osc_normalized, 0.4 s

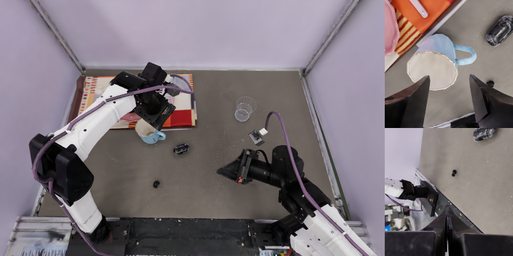R 178 -97 180, 42 82 -39, 22 -51 -83, 0. L 359 137 150, 22 -11 -97, -61 -79 -5, 59. Camera 12 -10 801, 45 1 -89, 1 -100 0

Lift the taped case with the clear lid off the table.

[0.001, 0.003, -0.012, 0.011, 0.027, -0.044, 1.00, -0.173, -0.186, -0.018, 0.026, -0.007, -0.311, -0.32]
